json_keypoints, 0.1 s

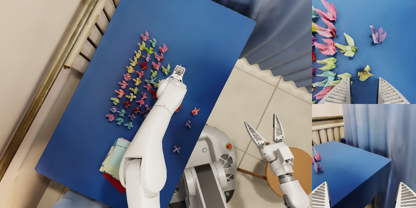R 336 -249 210, 93 2 -38, 3 -100 0, 119. L 577 95 107, 19 -5 -98, -57 -82 -7, 47. Camera 444 184 1269, 5 0 -100, -21 -98 -1
{"right": {"points": [224.7, -251.9, 255.6, 334.0, -179.5, 210.3, 337.8, -318.4, 210.6]}, "left": {"points": [554.2, 101.5, 224.4, 557.5, 67.6, 104.5, 595.8, 122.8, 108.9]}}

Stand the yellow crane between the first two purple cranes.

{"left": {"points": [567.4, 95.4, 213.6, 562.2, 66.5, 93.1, 598.3, 117.7, 95.6]}}
